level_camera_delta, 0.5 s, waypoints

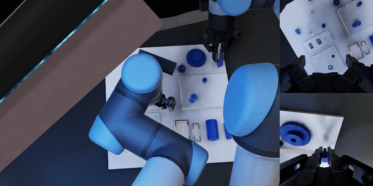R 245 1013 475, 8 85 -53, 99 0 15, 11. L 21 902 296, 6 99 14, 92 0 -39, 85. Camera 1058, 0 94 33, 100 0 0

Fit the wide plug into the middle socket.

R431470463501523500489 L513505510502498499460
